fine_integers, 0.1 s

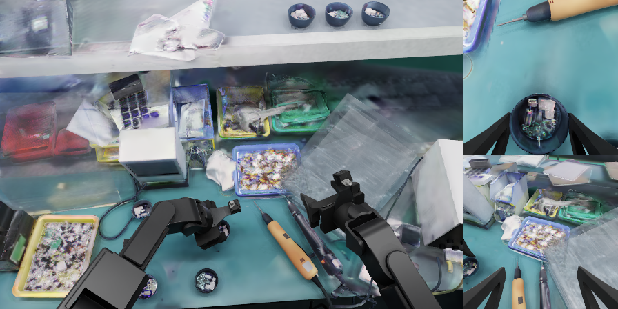R 444 -210 246, 83 30 -47, 35 -94 0, 79. L 436 27 65, 11 -41 -90, -97 -25 -1, 61. Camera 111 13 940, 54 -4 -84, -7 -100 0
44363,-20957,24628,-25122,-4481,-15016,7899,43579,2681,6548,22361,-17389,5060,6058

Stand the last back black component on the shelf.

44365,-20949,24630,-25114,-4479,-15024,7962,43253,2551,4497,22421,-17336,4776,4715
